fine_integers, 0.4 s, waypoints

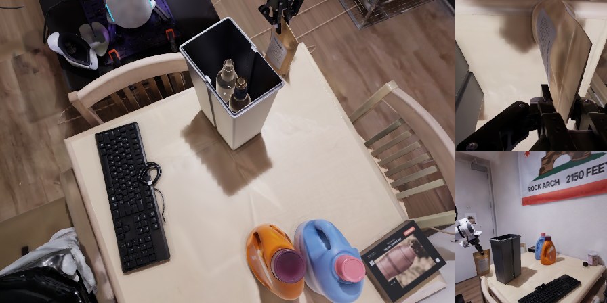R 409 378 195, 34 -1 -94, 1 100 -1, 22. Camera 897 -20 1023, -25 11 -96, 42 91 -1
40912,37819,19529,76,27908,-139,2175

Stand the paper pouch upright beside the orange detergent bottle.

41206,38263,19616,105,27970,-2,5
